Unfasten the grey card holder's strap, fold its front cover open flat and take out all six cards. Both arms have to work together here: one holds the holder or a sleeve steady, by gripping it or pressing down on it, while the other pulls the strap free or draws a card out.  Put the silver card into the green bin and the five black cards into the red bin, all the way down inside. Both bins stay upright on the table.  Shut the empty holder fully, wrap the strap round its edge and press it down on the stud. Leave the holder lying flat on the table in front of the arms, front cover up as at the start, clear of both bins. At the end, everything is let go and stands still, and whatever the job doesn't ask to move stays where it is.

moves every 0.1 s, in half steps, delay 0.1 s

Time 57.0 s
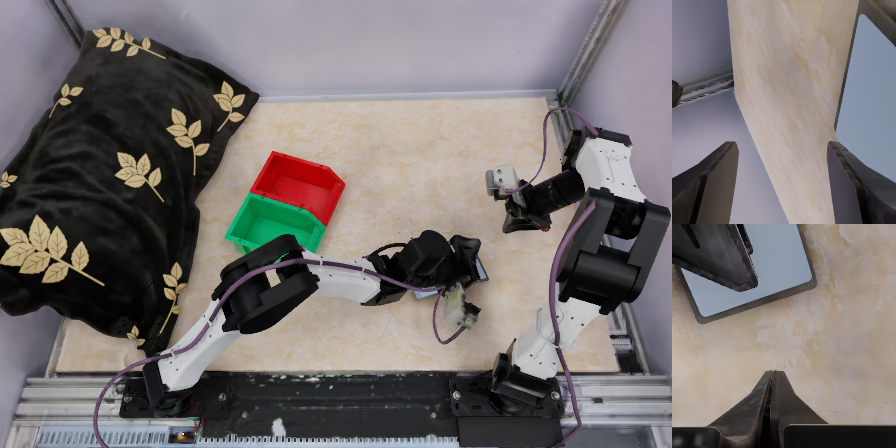C561 R575717365436577501503501600000 L564728359586543526458590488046

L454498463501500498460
L435498448501500498467
L431472448503498495500
L436444451506498485500
L440438460507498483500
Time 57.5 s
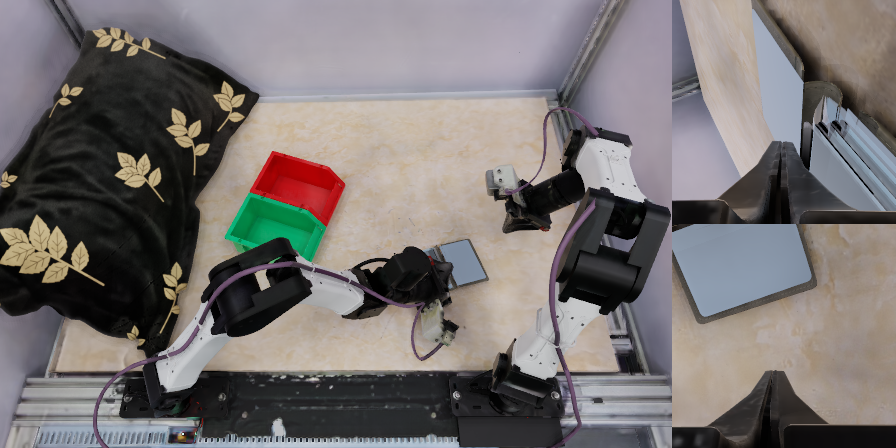C561 R575717365436577501503501600000 L551735350583550524452587486000

R489506496494510499540 L432448469507496483500
R478510495488518498540 L425464474505496487500
R469514490482524495540 L421474477504494489500
R462516481478528495539 L420480479502494488500
R463512480476534494535 L423482482503490486500
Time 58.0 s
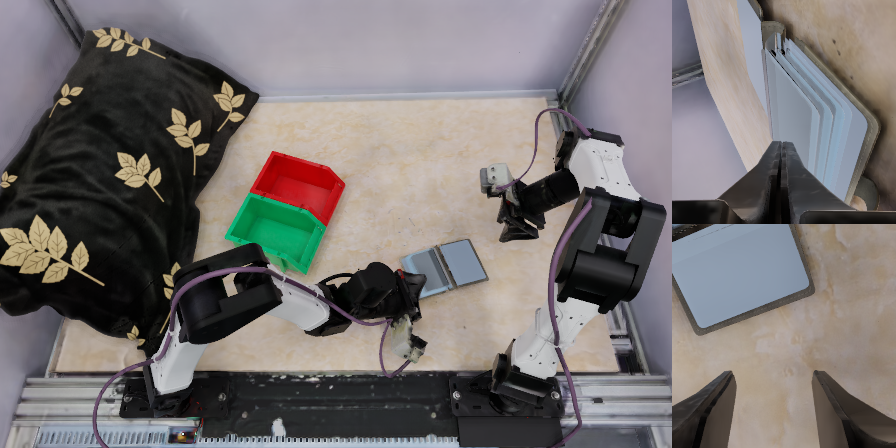C561 R572720365437578500509507599056 L535733343584548524454588487000

R469508483479534493522 L425488486503490486500
R467510482476540489500 L451484493502490488500
R462514479472544489500 L477474504502492488500
R458518477468546487500 L496466507503494486500
R459518479468550484500 L499466506502494488500
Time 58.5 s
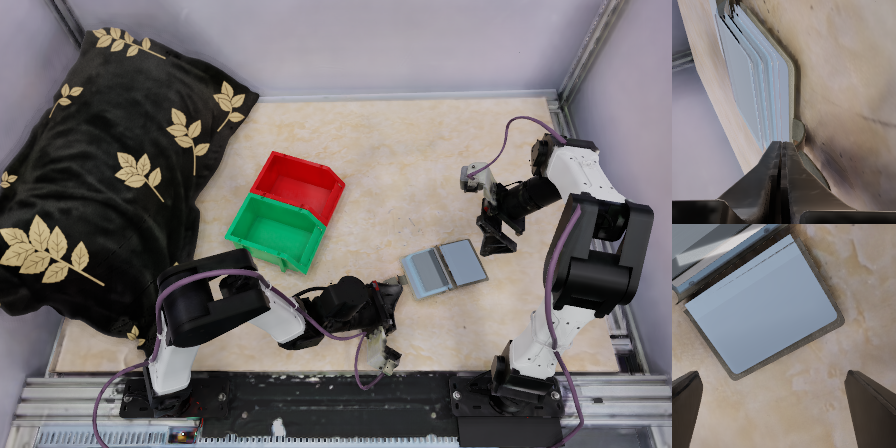C561 R563722363439579500528521593077 L527735340585547526455588487000

R462520481469550481500 L497472505501494489500
R465520481470552479500 L494478503499494493500
R469518483475552475500 L494482503499494493500
R471516486477552471500 L496490503
R475514488483552465500
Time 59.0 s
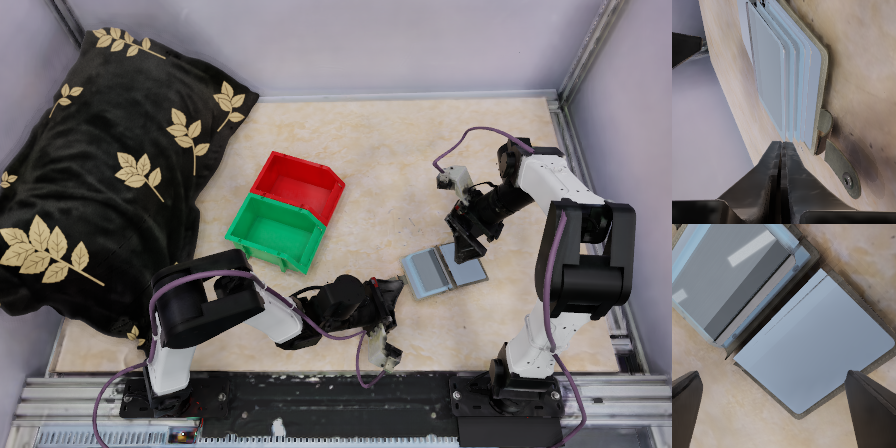C561 R554726359447585498552534578077 L527731341586542528460591487000

R477514492487552461500 L497504501
R483514490489552457500 L498506499
R485514494491552454500 L498506499
R487514495494552453500 L498506499
R490514494494552453500 L498504499
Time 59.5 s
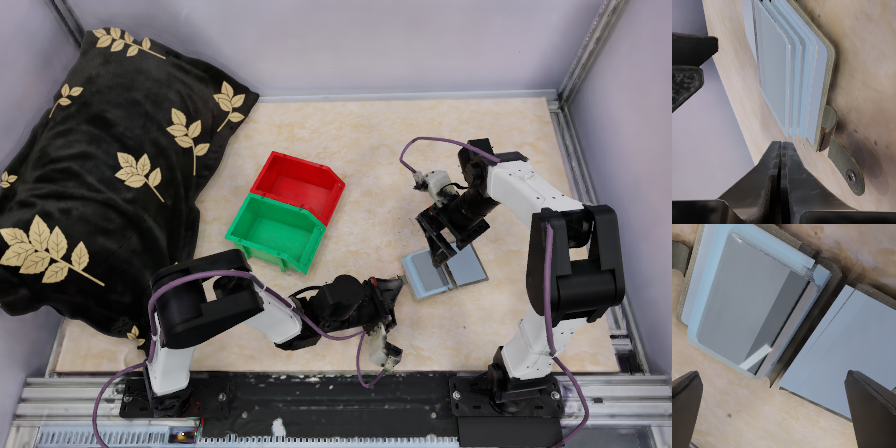C561 R546728357466594499575527561077 L526731341586542529460591486000

R493514496495550456500 L498504499
R496514500495546459500 L501504498
R500512504498540462500
R504508509500530470500
R506504506501528473500
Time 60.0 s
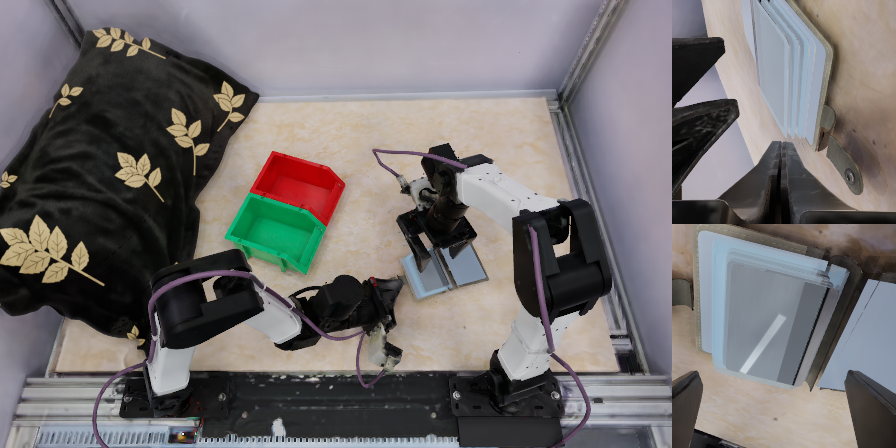C561 R542731355485599499589514543077 L526731341586542529460591486000

R504502505500526475500
R501504503499526472500
R499506502498524471500
R504504500499520477500
R511500501501516482500
